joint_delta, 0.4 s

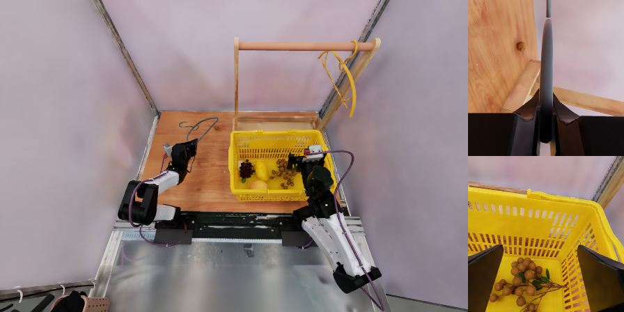R joints 21 23 34 -14 21 -8, 243 -278 277, 100 2 -6, 2 -99 16, 89. L joints -11 76 26 35 -12 -91, 392 230 152, 96 3 -27, 27 -3 96, 8. Camera -175 -4 956, 51 2 -86, 2 -100 -2

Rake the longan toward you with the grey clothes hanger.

L500460526409498510492
